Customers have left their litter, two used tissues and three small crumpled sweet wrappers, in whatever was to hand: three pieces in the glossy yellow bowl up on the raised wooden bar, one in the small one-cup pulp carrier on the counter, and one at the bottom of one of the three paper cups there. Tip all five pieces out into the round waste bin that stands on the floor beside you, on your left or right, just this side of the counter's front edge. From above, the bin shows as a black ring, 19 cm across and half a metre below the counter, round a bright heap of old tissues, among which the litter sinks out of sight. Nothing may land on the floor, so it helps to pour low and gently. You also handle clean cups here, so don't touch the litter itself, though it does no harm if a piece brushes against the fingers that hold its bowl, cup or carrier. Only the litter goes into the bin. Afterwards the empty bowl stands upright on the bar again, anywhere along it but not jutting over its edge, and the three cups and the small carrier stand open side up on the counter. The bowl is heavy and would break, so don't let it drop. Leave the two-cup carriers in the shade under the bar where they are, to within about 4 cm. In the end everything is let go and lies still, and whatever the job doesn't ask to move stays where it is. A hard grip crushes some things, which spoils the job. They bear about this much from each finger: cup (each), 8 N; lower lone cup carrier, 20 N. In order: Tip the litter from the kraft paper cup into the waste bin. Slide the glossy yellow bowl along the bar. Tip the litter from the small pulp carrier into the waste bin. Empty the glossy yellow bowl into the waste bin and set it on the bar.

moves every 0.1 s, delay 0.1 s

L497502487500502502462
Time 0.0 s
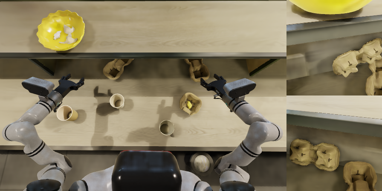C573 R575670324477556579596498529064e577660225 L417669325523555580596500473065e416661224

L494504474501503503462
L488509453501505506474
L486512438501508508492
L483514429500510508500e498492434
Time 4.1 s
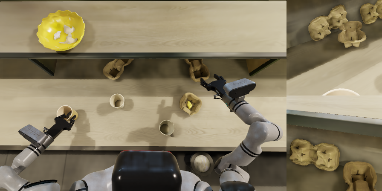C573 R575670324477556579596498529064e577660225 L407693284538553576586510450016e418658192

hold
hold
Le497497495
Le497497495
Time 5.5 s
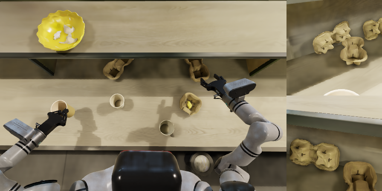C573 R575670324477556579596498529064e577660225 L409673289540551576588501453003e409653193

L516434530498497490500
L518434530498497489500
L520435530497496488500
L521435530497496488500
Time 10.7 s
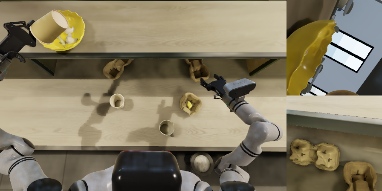C573 R575670324477556579596498529064e577660225 L409600338547507588474406522003e390636239

L501517442512512540500
L501533448512513539500
L501542453512514539500
L501555459511514537500
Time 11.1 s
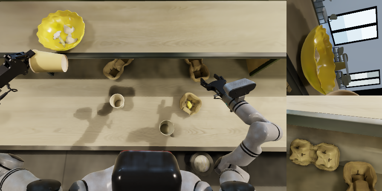C573 R575670324477556579596498529064e577660225 L410613316555521581536407500003e387637227

L500561463511514537500
L499567466510513535500
L498567468510512534500
L498569468509511533500
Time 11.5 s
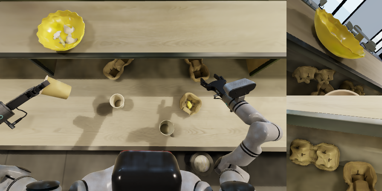C573 R575670324477556579596498529064e577660225 L409636303555536575574438475003e391644218

L498569469509510532500
L498569470509509529500
L498569471509508528500
L499565475507505523500
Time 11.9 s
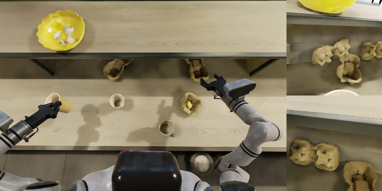C573 R575670324477556579596498529064e577660225 L408664291546549574588486454003e404654206

L499561480506503519500
L500549489503501510500
L501539495500499501500
L500524499
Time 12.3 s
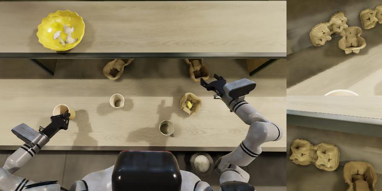C573 R575670324477556579596498529064e577660225 L407687284538553576586511449003e419660199

L501515499
L500506500e499498494
L500502500e498498494
L498500500
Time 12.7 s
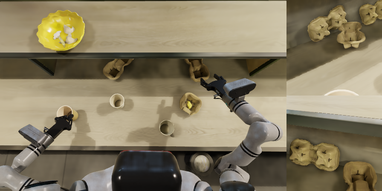C573 R575670324477556579596498529064e577660225 L407692284538553576586510450003e421661198

hold
hold
L499500500500500500524
L499500500500500500524
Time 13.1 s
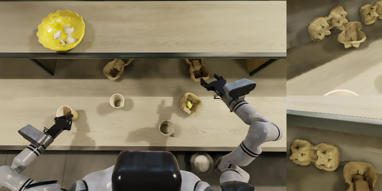C573 R575670324477556579596498529064e577660225 L407692284538553576586510450006e421661198

L500500500500500500516
hold
hold
hold
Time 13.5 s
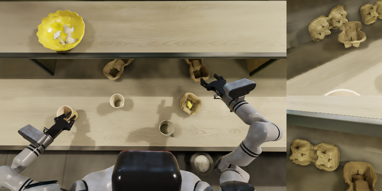C573 R575670324477556579596498529064e577660225 L407693284538553576586510450026e421660198

hold
L501487499
L502474499
L499458500504503506500
L497448501508505511500
L492440508510508518500
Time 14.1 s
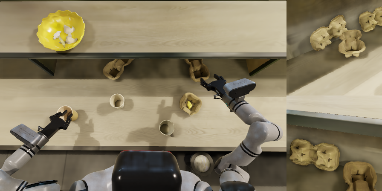C573 R575670324477556579596498529064e577660225 L407679285537551577584516449026e416658197

L487436514509510523500e455478503
L483434522504511526500e436464515
L480436527500510528500
L480438535496510530500
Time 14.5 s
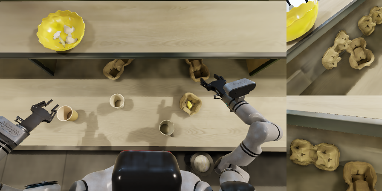C573 R575670324477556579596498529064e577660225 L402653292531555577568544441026e398647202

L480442540493510530500
L483446548494513530500
L487450553495514528500
L492459548497513523500
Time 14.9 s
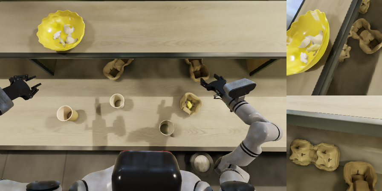C573 R575670324477556579596498529064e577660225 L395631312516573566529560426026e378615225

L496465543498512519500
L499478531499508513500
L501482522501506508500
L500493510500503503500
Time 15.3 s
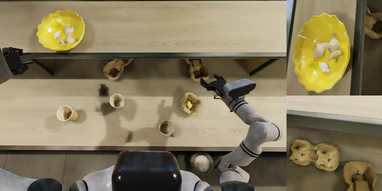C573 R575670324477556579596498529064e577660225 L394621325510577563506562422026e379598239

L500496504
hold
hold
hold
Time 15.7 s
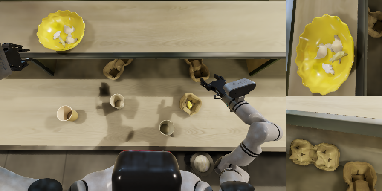C573 R575670324477556579596498529064e577660225 L394621326510577563506563422026e380596241

L507500505499504502513
L515501509499508504513
L527502516499514506508
L534505521498518508500
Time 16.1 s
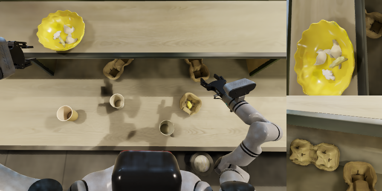C573 R575670324477556579596498529064e577660225 L399622330512579560493561421039e382595245

L530511523499513505500
L522517521500508502500
L512522516499504501500
L507521513
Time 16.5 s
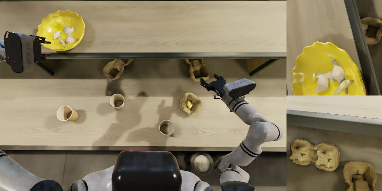C573 R575670324477556579596498529064e577660225 L408627337515580558479560423039e386596252

L504519511
L504517509
L502510504
L501504501
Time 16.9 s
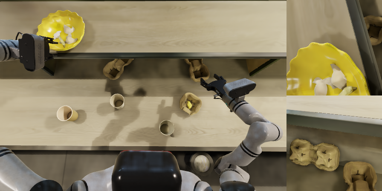C573 R575670324477556579596498529064e577660225 L409633341516580558479560423039e388600254

hold
hold
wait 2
L501501500500500500462
L500501500500500500462
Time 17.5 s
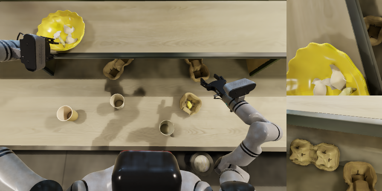C573 R575670324477556579596498529064e577660225 L409634341516580557479560422032e388600254

L500501500500500500475
L500500499500500500495
hold
hold
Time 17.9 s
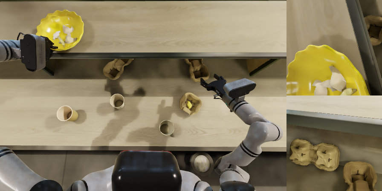C573 R575670324477556579596498529064e577660225 L409634342516580558479560423005e388600255

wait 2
L502488499
L504474500
L523469503501501500496
L542469507504503500496
